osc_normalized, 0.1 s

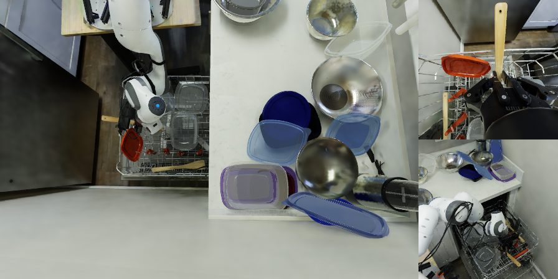R 584 -26 -240, -7 -54 -84, -99 12 0, 20. Camera 859 327 752, -15 2 -99, 9 100 0

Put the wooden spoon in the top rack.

[-0.001, 0.001, -0.015, 0.000, 0.000, 0.000, 1.00]
